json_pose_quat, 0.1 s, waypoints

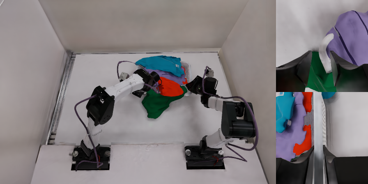R 397 -272 83, 85 20 -48, -9 -85 -51, 13. L 345 53 115, 46 39 -80, 86 -41 29, 38. Camera -170 38 968, 51 1 -86, -1 -100 -2
{"right": {"position": [0.397, -0.272, 0.083], "rotation": [0.211, -0.844, 0.167, -0.464], "gripper": 0.013}, "left": {"position": [0.345, 0.053, 0.115], "rotation": [0.032, -0.779, -0.540, -0.317], "gripper": 0.038}}

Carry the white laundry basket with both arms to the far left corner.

{"right": {"rotation": [0.208, -0.845, 0.168, -0.463], "gripper": 0.000}, "left": {"position": [0.357, 0.046, 0.072], "rotation": [0.028, -0.778, -0.541, -0.317]}}
